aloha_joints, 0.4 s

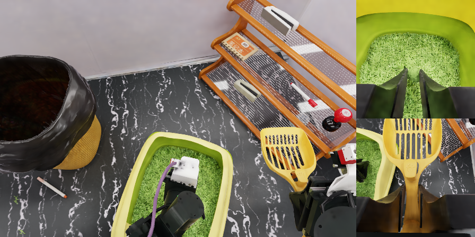R joints 48 53 77 -82 38 45, 173 -244 298, 75 -12 -65, -16 -99 0, 23. L joints -60 102 54 12 -30 -20, 285 -45 89, 79 -36 -50, -41 -91 2, 22. Camera 150 -7 743, 44 -7 -89, -17 -98 -1
[-1.047, 1.779, 0.944, 0.218, -0.530, -0.342, 0.25, 0.831, 0.920, 1.342, -1.427, 0.666, 0.784, 0.27]

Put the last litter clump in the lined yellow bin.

[-0.871, 1.411, 1.163, -0.363, -0.354, -0.226, 0.00, 0.831, 0.920, 1.342, -1.427, 0.666, 0.784, 0.00]
